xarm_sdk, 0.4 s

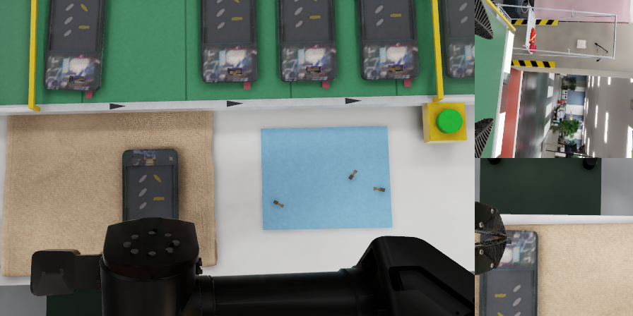R 289 -56 49, 0 17 -98, 100 1 0, 4. L 497 362 165, 100 9 -4, 9 -99 8, 95. Camera 341 -201 840, 12 2 -99, -2 -100 -3
right.set_servo_cartesian([288.6, -56.2, 49.0, -179.8, -10.0, 90.5])
right.set_gripper_position(35)
left.set_servo_cartesian([496.7, 361.5, 164.8, 116.2, -85.2, 69.0])
left.set_gripper_position(849)

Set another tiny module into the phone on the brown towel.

right.set_servo_cartesian([292.4, -56.7, 45.0, -180.0, -9.9, 90.4])
right.set_gripper_position(0)
left.set_gripper_position(850)
